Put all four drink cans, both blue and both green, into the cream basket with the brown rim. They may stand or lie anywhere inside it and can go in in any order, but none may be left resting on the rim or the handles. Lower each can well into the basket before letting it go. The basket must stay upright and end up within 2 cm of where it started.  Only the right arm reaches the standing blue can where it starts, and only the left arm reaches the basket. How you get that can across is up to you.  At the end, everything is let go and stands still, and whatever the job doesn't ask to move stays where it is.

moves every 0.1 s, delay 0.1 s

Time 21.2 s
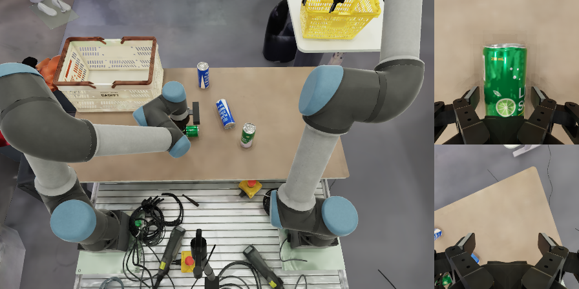C564 R593659458500600499592500460085 L468758389501600499505499400056

L500499500500500500460
L501483500500500500460
L501467500500500500460
L501444501501501500460
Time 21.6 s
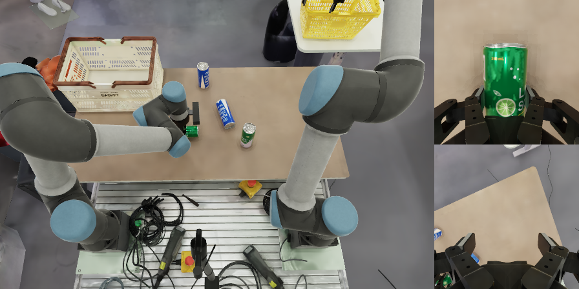C564 R593659458500600499592500460085 L468757388500600499505499400050

L501426501
L500413503
L500429502
L498425503
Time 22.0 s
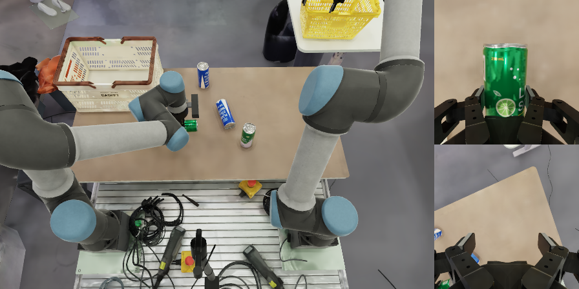C564 R593659458500600499592500460085 L468740388500600499505499400050

L490424508501501499490
L482419512
L469419520500502499490
L473437518
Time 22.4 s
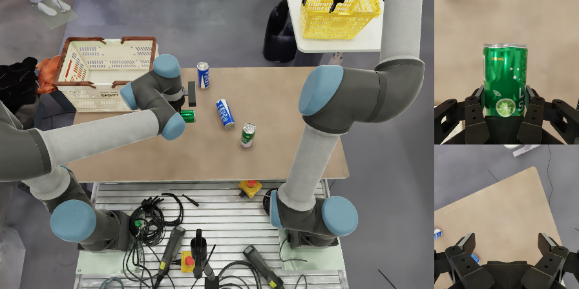C564 R593659458500600499592500460085 L465723390500600499504499400050

L464440523
L456445527
L446445533501501499490
L438445538
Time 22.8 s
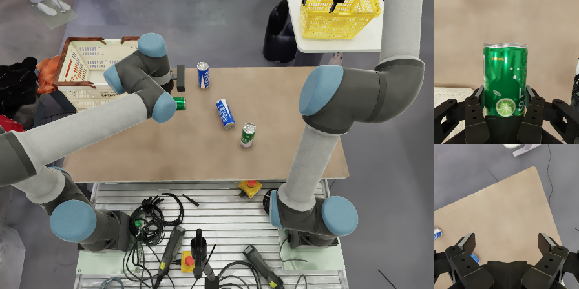C564 R593659458500600499592500460085 L455710396500600498503498400050

L451457530
L448457532501502500490
L446457533
L440453537
